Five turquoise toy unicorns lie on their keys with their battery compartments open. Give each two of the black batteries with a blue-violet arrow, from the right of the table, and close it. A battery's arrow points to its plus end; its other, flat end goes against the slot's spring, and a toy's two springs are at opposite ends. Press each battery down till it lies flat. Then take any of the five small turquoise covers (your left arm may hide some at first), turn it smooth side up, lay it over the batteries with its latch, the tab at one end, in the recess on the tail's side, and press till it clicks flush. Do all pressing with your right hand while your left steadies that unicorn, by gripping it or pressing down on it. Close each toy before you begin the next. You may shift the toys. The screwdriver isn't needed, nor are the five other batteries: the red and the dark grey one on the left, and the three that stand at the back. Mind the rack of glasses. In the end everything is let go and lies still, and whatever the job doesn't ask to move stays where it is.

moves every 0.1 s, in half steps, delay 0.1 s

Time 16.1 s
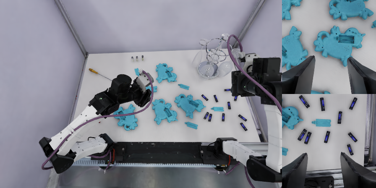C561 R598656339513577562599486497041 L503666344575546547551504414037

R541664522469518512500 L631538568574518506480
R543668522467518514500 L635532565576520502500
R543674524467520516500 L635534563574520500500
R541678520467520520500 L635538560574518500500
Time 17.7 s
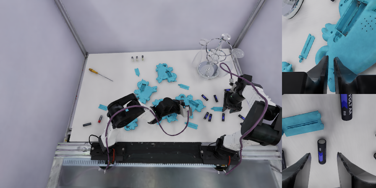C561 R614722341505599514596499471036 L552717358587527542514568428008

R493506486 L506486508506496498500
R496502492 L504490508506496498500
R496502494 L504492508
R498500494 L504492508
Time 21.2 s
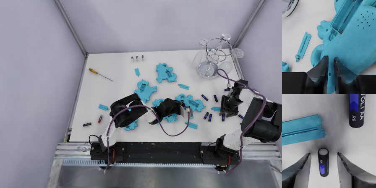C561 R612730339504599512595500470036 L553720358586529543512569429008

L467576484483502525500
L467576484483502525500
R500498500500500500464 L467576484483500525500
R500498500500500500464 L467576484483500525500
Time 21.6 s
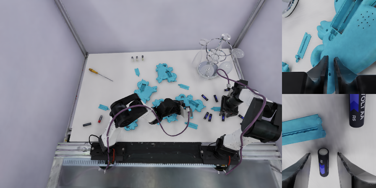C561 R612730339504599512595500470030 L553720358586529542512569429008

R500498500500500500477 L467576484483500525500
R500498500500500500488 L467576484483500525500
R500498500500500500488 L467576484483500525500
R500498500500500500488 L467576484483500525500
R496476490496496502490 L467576484483500525500
R491452482492494504490 L467578484483500525500
R478420495504472504490 L467576484483500525500
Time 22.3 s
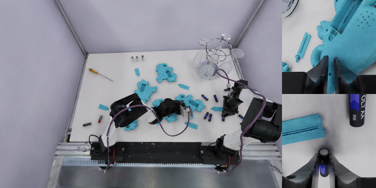C561 R612730338503599511595500470013 L553720358586529542512569429008

R469394516518452503490 L467578484481500525500
R425402530532426504490 L467578482481500525500
R385424530536408506490 L467578482481502525500
R352456539536396506490 L467576484483502525500
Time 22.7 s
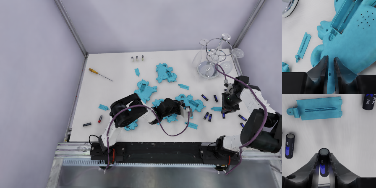C561 R605717340500598520600502491013 L553720358586529542512569429008

R342478550534390508490 L467576484483500525500
R351496569534392508490 L467576484483500525500
R362498595538394508490 L467578484483500525500
R383500604538406508490 L467578482483500525500
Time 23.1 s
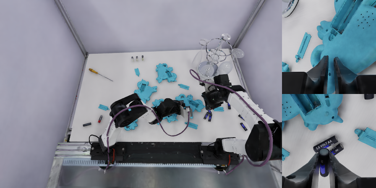C561 R581713345482594529589504545013 L553720358586529542512569429008

R395494609541416510490 L467578484481500525500
R421490598537438510490 L467578484481500525500
R438496581531452511490 L467578482481500525500
R461494558522470507490 L467578482483500525500
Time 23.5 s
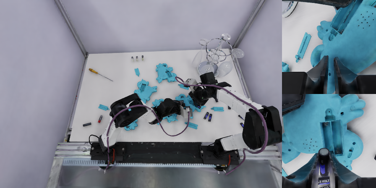C561 R567717354468590528567501574013 L553720358586529542512569429008

R474488545518480505490 L467576484483500525500
R482480539516488505490 L467578484481500525500
R484478537516490505490 L467578482481500525500
R486480535514492505490 L467578482481500525500
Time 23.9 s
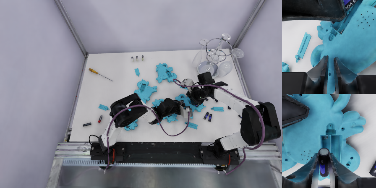C561 R565719357465590528561499579013 L553720358586529542512569429008

R486480533514492505490 L467576484483500525500
R487482529512494505490 L467576484483500525500
R491488520508496504490 L467576484483500525500
R494496510 L467578482481500525500
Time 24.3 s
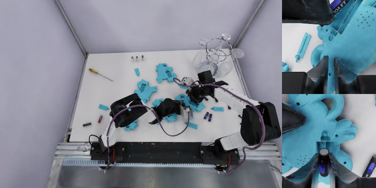C561 R564716360463587532559496581013 L553720358586529542512569429008

L467578482481500525500
L467578484481500525500
L467576484483500525500
L467576484483500525500
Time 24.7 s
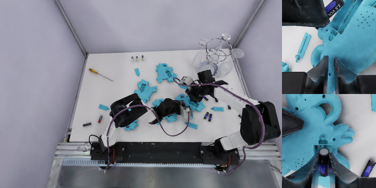C561 R563716361462587532558495581013 L553720358586529542512569429008

L467576484483500525500
R500504494496502500490 L467576484483500525500
R500508490 L467576484483500525500
R500508490 L467576484483500525500
R500508490 L467578484481500525500
R502508492 L467578484481500525500
R502508492 L467578482483500525500
R502508492 L467576484483500525500
R502508492 L467576484483500525500
R502508492 L467578484481500525500
R502508492 L467578484481500525500
R502508492 L467578484481500525500
